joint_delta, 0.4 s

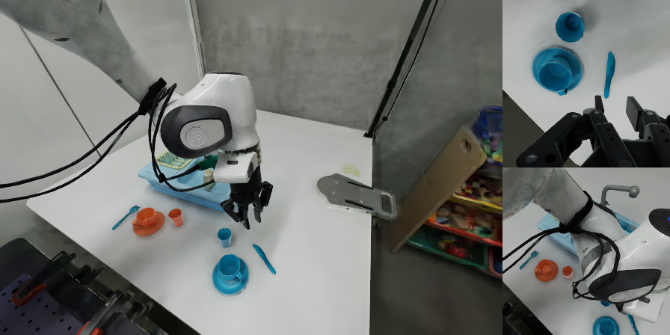R joints 17 36 -39 -126 20 150 86, 479 -263 148, -11 -19 -98, 87 -50 0, 33. Camera 212 -390 564, 70 34 -63, 43 -90 0

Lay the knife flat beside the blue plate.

R512503489500487496518499
